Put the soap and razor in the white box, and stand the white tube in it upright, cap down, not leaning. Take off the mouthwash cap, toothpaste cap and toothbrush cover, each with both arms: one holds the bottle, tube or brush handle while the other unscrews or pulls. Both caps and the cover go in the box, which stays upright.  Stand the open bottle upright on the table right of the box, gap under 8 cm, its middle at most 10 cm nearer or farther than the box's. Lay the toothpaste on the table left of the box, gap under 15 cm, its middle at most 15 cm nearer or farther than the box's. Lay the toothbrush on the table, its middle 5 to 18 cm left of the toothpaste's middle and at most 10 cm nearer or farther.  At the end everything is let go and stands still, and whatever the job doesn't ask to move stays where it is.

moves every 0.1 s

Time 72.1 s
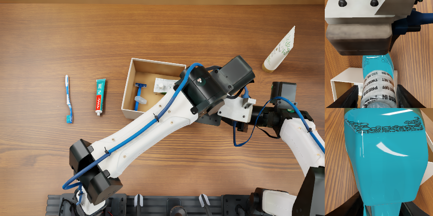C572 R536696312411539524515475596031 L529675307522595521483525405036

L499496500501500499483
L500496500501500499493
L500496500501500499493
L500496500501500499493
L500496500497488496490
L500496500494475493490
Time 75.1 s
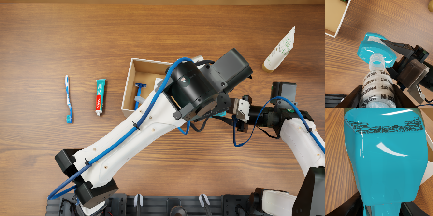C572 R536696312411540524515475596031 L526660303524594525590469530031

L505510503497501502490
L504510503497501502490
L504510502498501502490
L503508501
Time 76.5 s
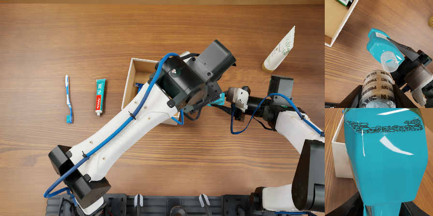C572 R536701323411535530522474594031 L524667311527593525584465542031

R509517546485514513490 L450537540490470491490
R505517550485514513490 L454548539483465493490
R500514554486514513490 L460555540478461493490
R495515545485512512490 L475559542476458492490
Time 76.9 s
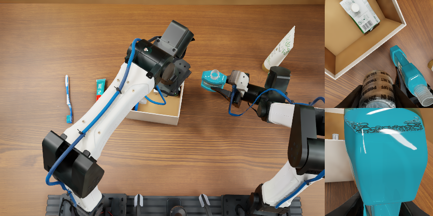C572 R539707341412524541537482591031 L508683329524595521557469576031

R491517536484511511490 L485564543475456492490
R492519522485510508490 L493562530478460493490
R496519515488510506490 L497558522482463495490
R503516511492509503490 L497550507487474497490
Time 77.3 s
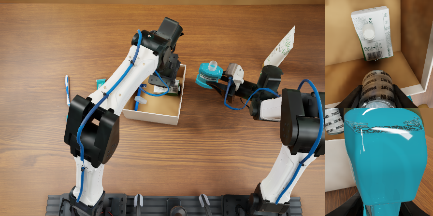C572 R536713346412520543543496590031 L505706340522597508524486596031

R505517508495509501490 L496546497490483499490
R505512506497507499490 L499537496495491498490
R505509506498507498490 L503531500499495498490
R505506505498507498490 L501522499499496498490
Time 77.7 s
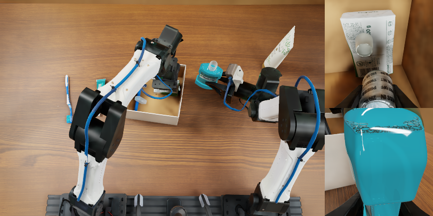C572 R536715347412519543544498590031 L507715342524597510516486598031

R505506505498507498490 L498515494497497500490
R505506505498506498490 L498510493496497500490
R505506505499506497490 L498508494497497500490
R504505504499506498490 L498508494497497500490
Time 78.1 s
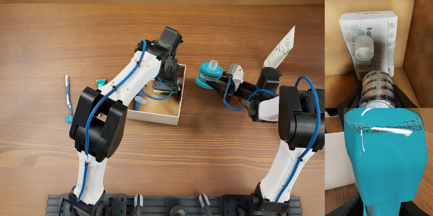C572 R537716347413520545546499589031 L507717341524597509515487598031

R503505503499504498490 L498508494497497500490
R502503502 L498506495497498500490
L499504498
L499503499
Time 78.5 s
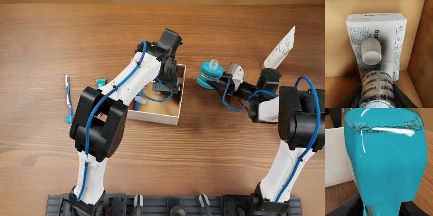C572 R538716348415522548549499587031 L506718340524597508513489598031

L499502499
hold
hold
hold
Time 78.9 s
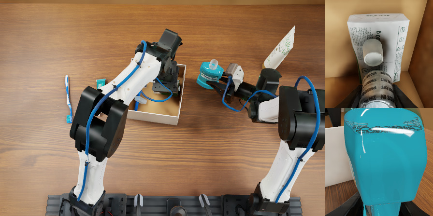C572 R538717348415522548549500587031 L506718340524597507513489599031

hold
R499499500501500500540 L499500500500500501514
R499499500501500500540 L499500500500500501512
R500500500500500500523 L499500500500500500508
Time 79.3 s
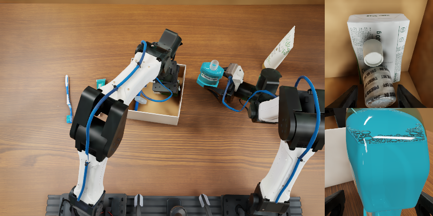C572 R537716348415522548548499587070 L506718340524597507513489599042

hold
hold
hold
R516494490 L501476504503500499500
R532487480500502500500 L503452508505500498500
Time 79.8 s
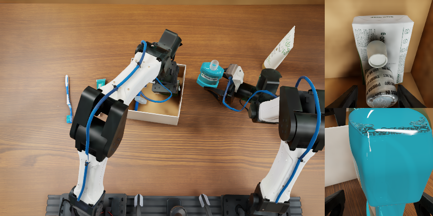C572 R539717346415523547548502587070 L505718338522597504513492599042

R548475475497512497500 L502439513509501497500
R556467477494521495500 L501433519514503495500
R555455489491531492500 L479443514513506498500
R557450503488539490500 L459451512513509500500
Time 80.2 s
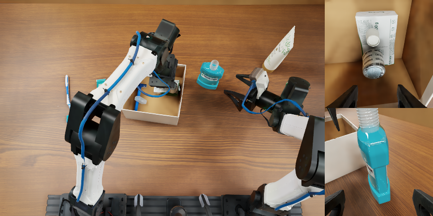C572 R555704339427531561566508575070 L502706340523597508514489598042

R562441517488546489488 L445450516514511501500
R569436525488551490488 L439448516515513502500
R576435529488553490494 L439447515515514503528
R581437525489554490500 L440444517515514502528
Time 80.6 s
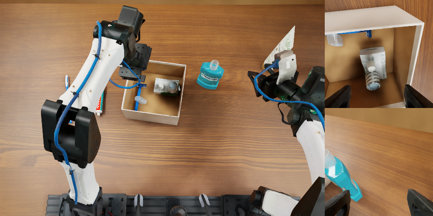C572 R571684343462549579592509538059 L481697344521597511520484597063

R577452521488552491500 L442445519516515502513
R571463519488550491500 L443447519516515502500
R554484515490542492500 L452460514512515502500
R538502512491535494500 L460472510508514501500
